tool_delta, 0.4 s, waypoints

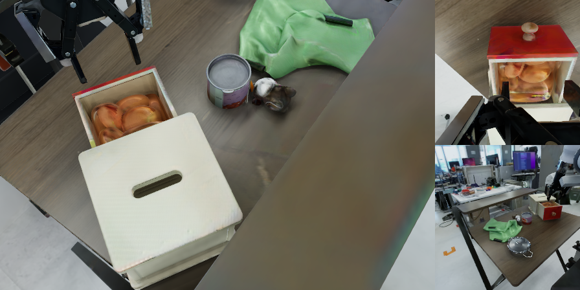R -130 419 316, 15 93 -35, 92 0 40, 64. Camera 562, 0 89 45, 100 0 0

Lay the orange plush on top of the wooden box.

R487502515500501499499
